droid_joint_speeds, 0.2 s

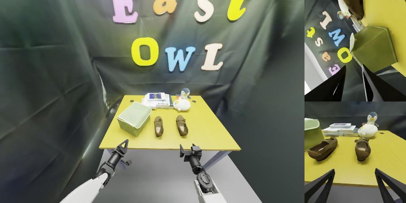R joints 32 -5 5 122 -2 -12 -4, 447 -192 105, 98 5 -21, 5 -100 0, 89. L joints -27 54 -16 -117 -85 20 -10, 453 245 144, 93 -38 0, 21 53 -82, 36. Torso joints -310. Base. Camera 154 59 739, 79 1 -61, 1 -100 0

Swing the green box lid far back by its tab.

[0.00, 0.00, 0.00, 0.00, 0.00, 0.00, 0.00, 0.01, 0.00, 0.00, 0.00, 0.00, 0.00, 0.00, 0.00, 0.60, 0.000, 0.038, -0.028, 0.00]
